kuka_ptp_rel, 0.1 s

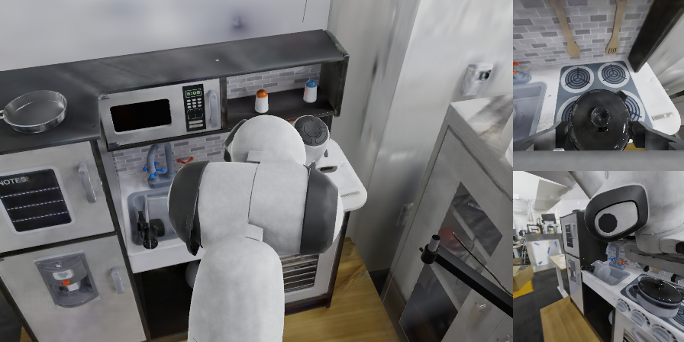R joints -34 30 -1 -110 33 165 -2, 574 -412 129, 46 -15 -88, -30 -96 0, 65. Camera -194 58 991, 65 -32 -69, -42 -91 2

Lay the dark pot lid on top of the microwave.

PTP_REL {A1 -0.14, A2 0.30, A3 0.14, A4 0.18, A5 0.06, A6 0.12, A7 -0.14}
GRIP(65.5)
